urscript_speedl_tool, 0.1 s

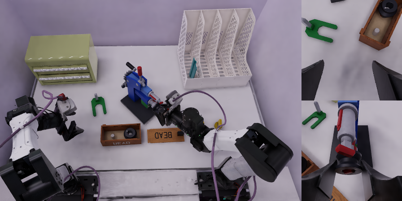R 55 836 451, -68 18 71, 72 0 69, 45. L -278 816 379, 72 53 45, 52 1 -85, 86. Camera 952, 2 86 51, 100 -2 0

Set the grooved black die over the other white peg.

speedl(in_tool([-0.013, -0.004, -0.071, 0.00, 0.00, 0.00]), a=5) # right
rq_move(199) # right
speedl(in_tool([0.000, 0.000, 0.000, 0.00, 0.00, 0.00]), a=5) # left
rq_move(1) # left
